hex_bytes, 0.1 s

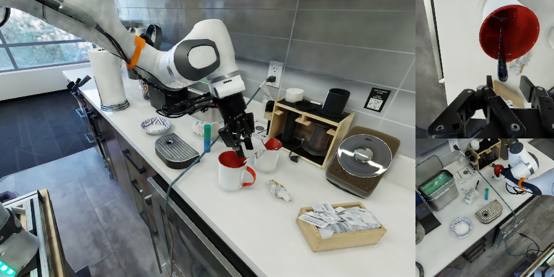R 109 344 478, 31 91 -27, 65 0 76, 45. Camera 511, 0 54 84, 100 -1 0

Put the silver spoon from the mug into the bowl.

800800800800800800799
